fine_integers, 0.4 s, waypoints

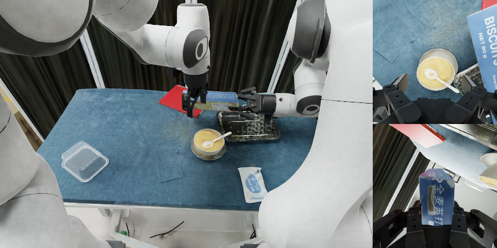R 537 -186 148, 17 98 -11, -88 10 -47, 36. L 445 -39 191, -5 -10 -99, 86 -51 1, 85. Camera -129 4 686, 71 -1 -71, 1 -100 2
53709,-18592,14756,-13980,10114,6841,3600,44536,-3935,19063,26795,15171,-1429,8491

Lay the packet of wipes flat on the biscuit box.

54628,-29188,12777,-16122,5909,4513,17,36134,-12388,12796,28772,11398,-1007,8468
